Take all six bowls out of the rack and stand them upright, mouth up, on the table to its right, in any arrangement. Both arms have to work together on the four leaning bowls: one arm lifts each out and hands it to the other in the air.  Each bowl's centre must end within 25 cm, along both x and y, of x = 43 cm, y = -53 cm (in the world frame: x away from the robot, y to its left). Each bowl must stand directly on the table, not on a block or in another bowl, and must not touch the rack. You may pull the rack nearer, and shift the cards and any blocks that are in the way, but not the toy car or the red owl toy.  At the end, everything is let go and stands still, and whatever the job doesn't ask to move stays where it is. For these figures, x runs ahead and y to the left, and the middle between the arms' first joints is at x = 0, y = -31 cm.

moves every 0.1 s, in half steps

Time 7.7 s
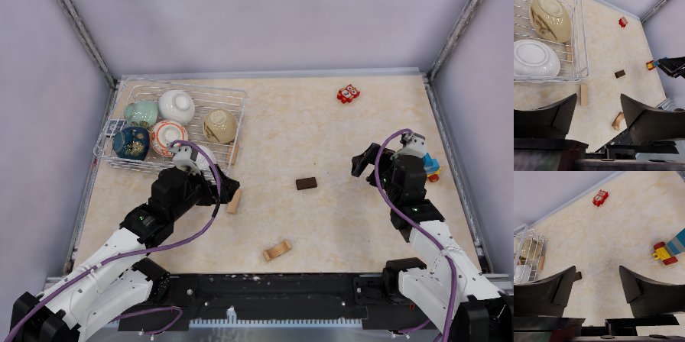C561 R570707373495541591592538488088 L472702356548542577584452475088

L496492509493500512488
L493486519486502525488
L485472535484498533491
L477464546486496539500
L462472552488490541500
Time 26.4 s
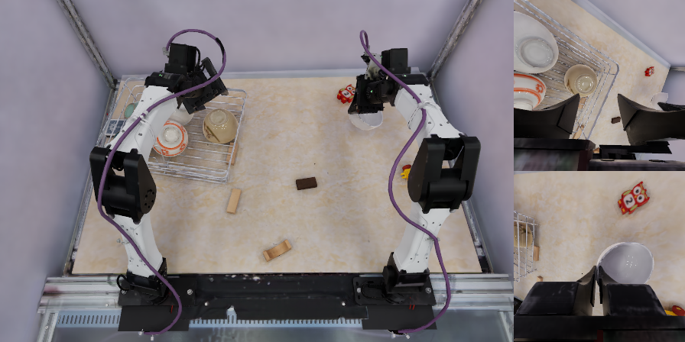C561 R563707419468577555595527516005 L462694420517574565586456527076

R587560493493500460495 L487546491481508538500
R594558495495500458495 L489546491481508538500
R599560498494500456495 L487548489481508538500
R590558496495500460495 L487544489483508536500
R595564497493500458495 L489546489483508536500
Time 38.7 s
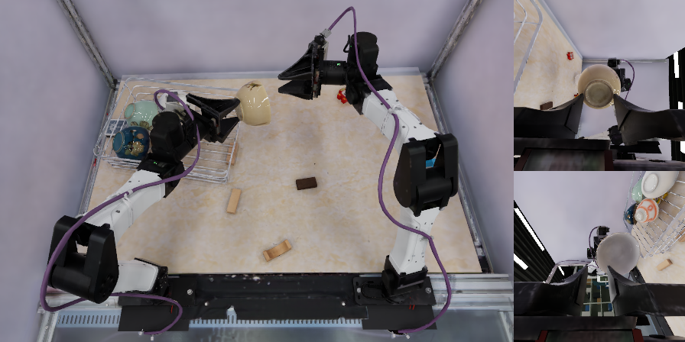C561 R507657401401504511503600498039 L481670391556509582509401505059

L497508505
L499508502
L499510502
L499508502
R477504500501504498500 L499508502
R456504499501506498500 L498506501
R434504495501506496500 L498504501
R419502491501506496500
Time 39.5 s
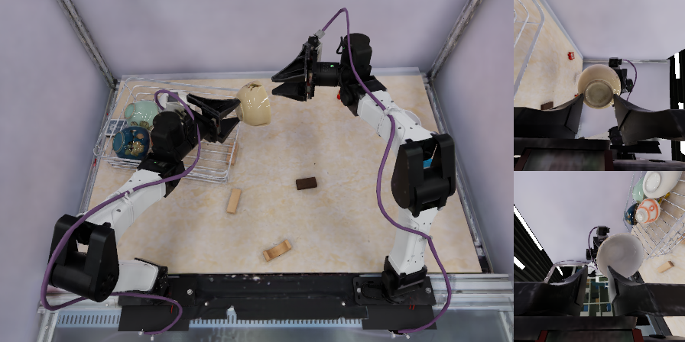C561 R502658399401504510504600499039 L481670391556510582509401506059

R426502493501508496500
R437496498501508496500
R465488508501510498461
R482484511501510498461
R494482514502508499475
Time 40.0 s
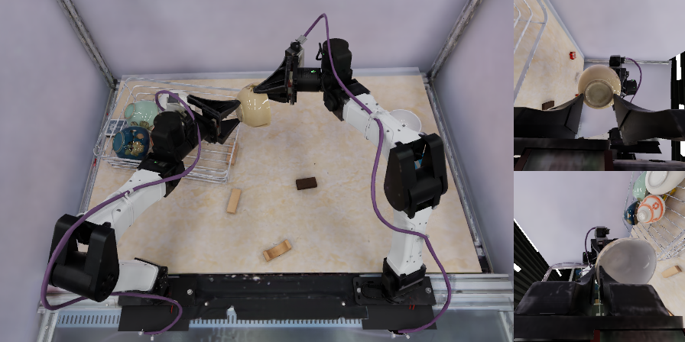C561 R492660397401506510506600499007 L481672391556512582509401508059

R495486512502508499493 L500492500
R495486512502508499493 L500492500
R497486511502508499493 L500494500
R497486511502508499493 L500494500504500499514
R497488511500506500493 L501494498502502499510
R499492511500506500493 L501498498502502499509
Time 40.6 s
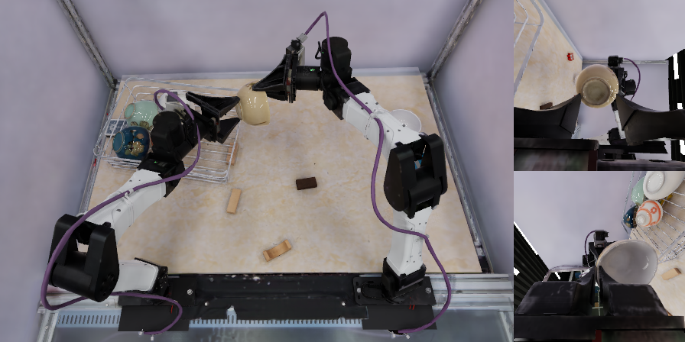C561 R492659399401508515508600499006 L481670391556509583508400505069

R501492502 L501506498
R502486493 L501510496
R501482489505494503494 L503516495492502502500
R510502499511500493494 L480528495489496507500
R518524512514506484494 L459536495485492514500
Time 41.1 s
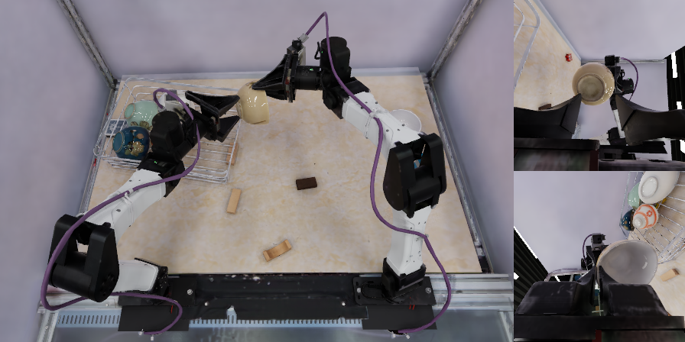C561 R492660400402509517509600498006 L481669391556507583508400504069

R531554523519510470494 L444552499482484524500
R539574529519514462494 L432566508477476531500
R539566529516512467494 L449568510479480529500
R550574530517512462494 L450576514475476532500
R554580531516512458494 L445574517475474536500
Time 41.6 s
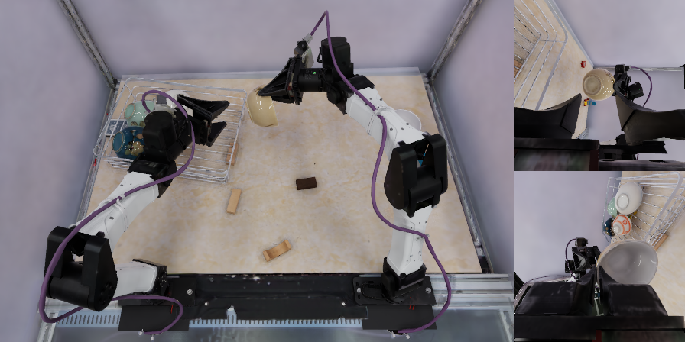C561 R496670403406526524528596507006 L472675392546521586521403512069

R546568523513508463494 L450560516480476532500
R554572523514508461494 L444560515478474535500
R562576522513506457494 L441566512477474537500
R552562517511504466494 L451558509479478531500
R560562521511504464494 L446560506476478535500
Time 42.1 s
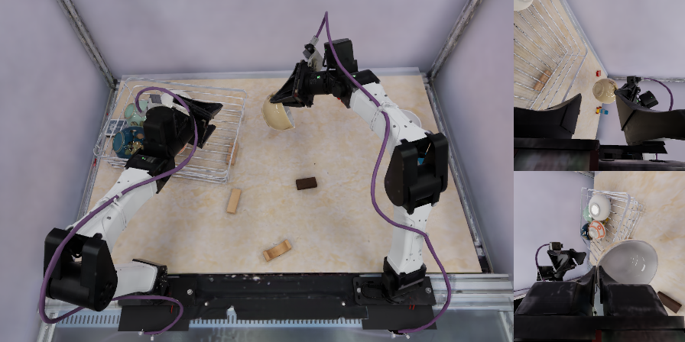C561 R503681407415543530548587512006 L466680394533533589534408521069

R566568521512502461494 L443564505475476538500
R557554518509500466494 L449560503476478533500
R563558524511502464494 L449562502475478536500
R569562527512502461494 L448568500471476537500
R558550522509502466494 L456560498473480532500
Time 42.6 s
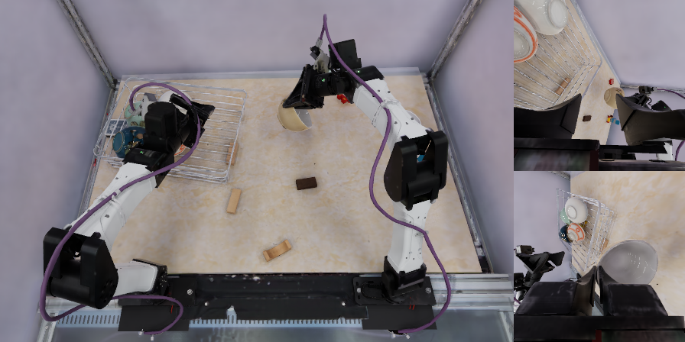C561 R512690411426557535565574517006 L460684395517543589546417531069

R565554526511502464494 L454556498473478536500
R572556530514500459494 L455554494469478539500
R561544525512500468494 L463548493474482534500
R568548529513500463494 L461550494473480538500
R575550531514500459494 L458552491472478541500
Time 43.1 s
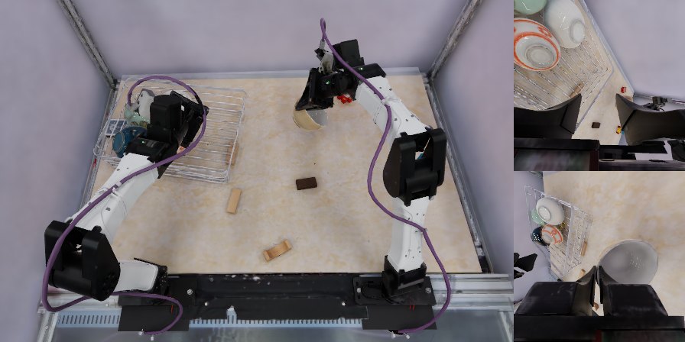C561 R523699416440569541580556521006 L454686397499553585556430544069

R561540525511498466494 L465548493475482536500
R570542529512498461494 L459548493475480538500
R579544530511500458494 L447552489472478541500
R589546536514498451494 L440554492471474545500
R598548540514498446494 L437556490470474550500
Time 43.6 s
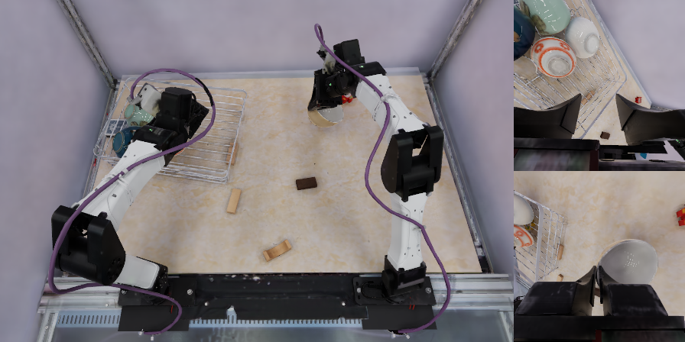C561 R533707421457578546590535526006 L449689399482558579562445555069

R604550538514498444494 L431560483469472552500
R606548538513498442494 L429558482469472554500
R603548536512498445494 L427554485469474554500
R599548537510498445494 L429552484470474552500
R587554530508498454494 L434552487474478549500
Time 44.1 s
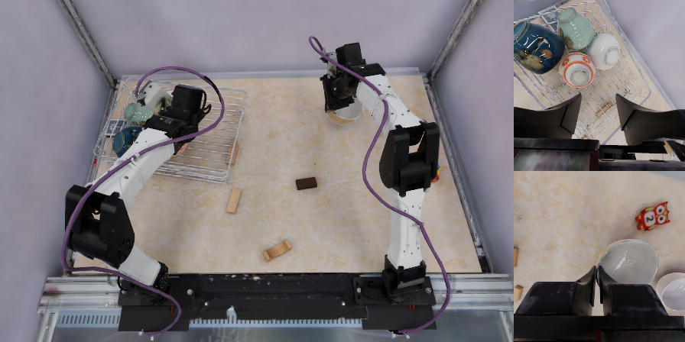C561 R548716427479584550595506530006 L440695400458560569565467568069

R576552527508498461494 L439550488477480544500
R562548522506498469494 L445546488478484539500
R549540514504500478494 L455534487481486530500
R540548502500500484494 L459532488484488525500
R536554494496502486494 L461534486485490521500
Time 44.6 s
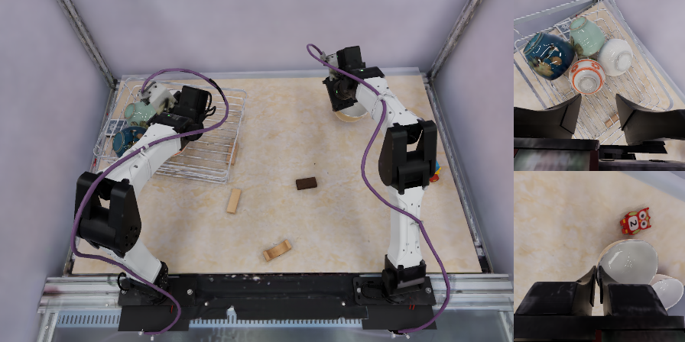C561 R553719431488584553595494531006 L436700401448558563566479572069

R533554491494502487494 L463538487487490520500
R531548494495502489494 L464540489486490518500
R529544494497502488494 L461542488486490518500
R529544494497502490494 L461544486486490518500
R531546492495502491494 L461546486486490518500
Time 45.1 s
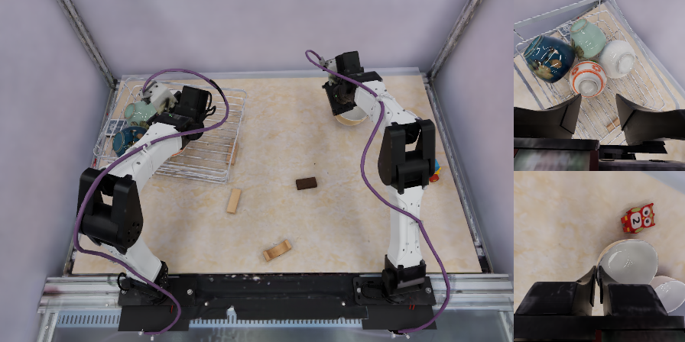C561 R554724430489585552594492532006 L435702402446556563566482573069

R531542492495504491494 L462548483486490516500
R529536492495504491494 L463548479484490517500
R527532493497504490494 L465546476483490515500
R526532491495502491494 L468542473483492515500
R526532491495502491494 L470540475485492514500
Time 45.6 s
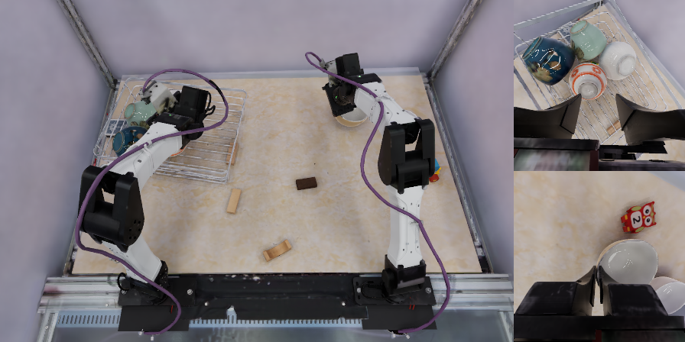C561 R555726430490585552594491532006 L434703403445556562566482573069

R526530491495502491494 L470538475485492514500
R525526491496502493494 L470540473485492514500
R517516495496502495494 L473534476487492512500
R510508497 L481524482490494509500
R505508495 L489508489493496506500
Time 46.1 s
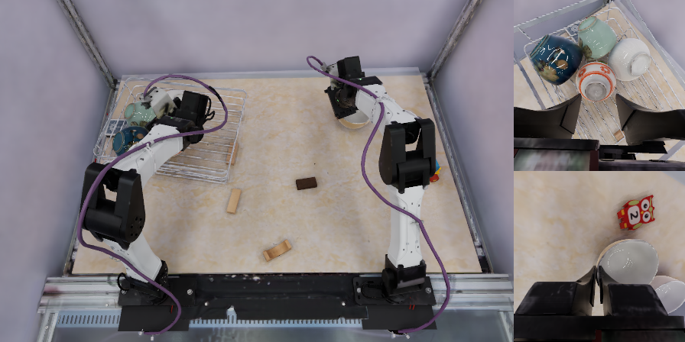C561 R558728430493585552594488531006 L430707401440556558564490576069

R500506494 L496502493
R498506494 L498500494
R498506494
R498506494
R498506494 L505498503
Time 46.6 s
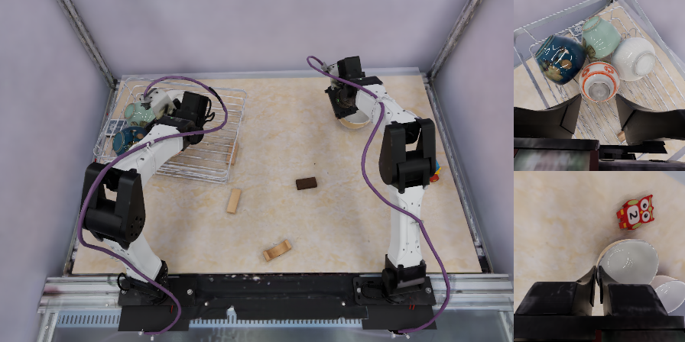C561 R558728430494585552594488531006 L429708400439556556564493577069

R498506494 L503498503
R498506494 L503498503
R498506494 L503498503
R498506494 L503498503
R498506494 L503498503
R498506494 L503498503
R499504496 L497504511
R502500499 L491512519502500499500
R502500499498500501534 L487520520
R502500499498500501534 L484524519
R500498500498500501529 L491516513
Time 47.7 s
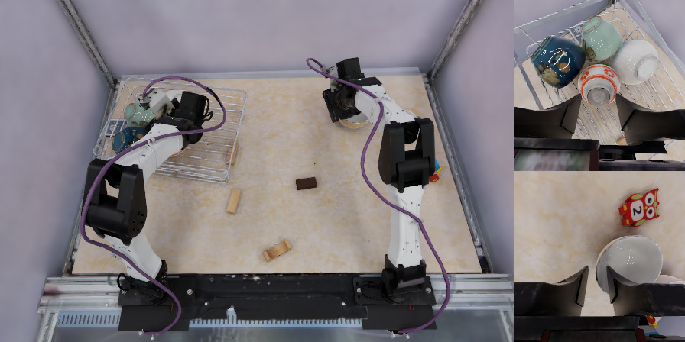C561 R558730429494587549594489531038 L427710402438555555562492578069

R500486508 L498512507
R499478513507500502500 L501510504498504501489
R498476515509500502500 L500510500498504501489
R498476515509500502500 L502512499496504501492
R498476515509500502500 L501510498
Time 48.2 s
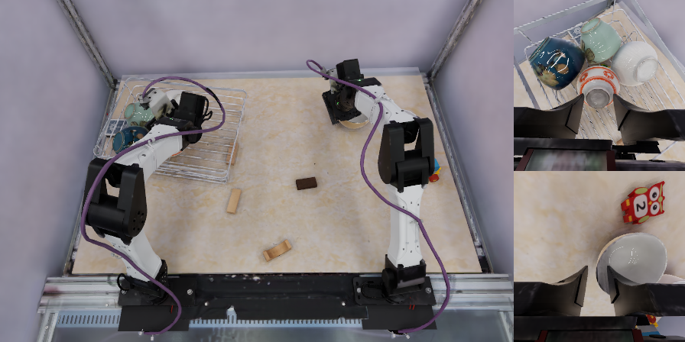C561 R559731428494588548594489532039 L427710403438555556563492577058

R498478515509500502500 L501508498
R498478515509500502500 L502506499
R498472509 L502506499499502498493
R501462502502500501500 L502504501499500498493
R500448494 L502502499499500498488
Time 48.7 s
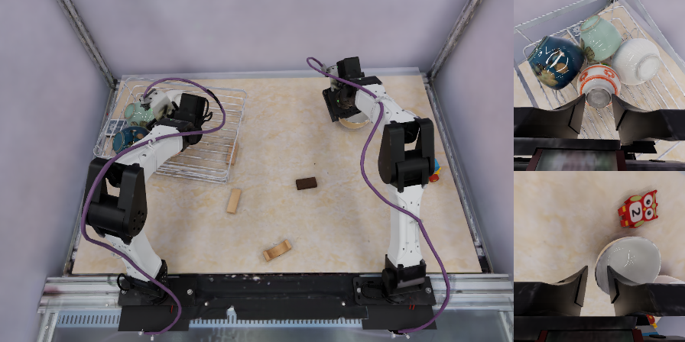C561 R558730429494586550594489531039 L427711402438555556564493577052

R502438485498500501500 L500500500499500498492
R502432470492500500500 L500496500499500498460
R502422460490500501500 L502496499499500498460
R487406460492500510500 L502494499499500498460
R472400458493500519500 L501492498
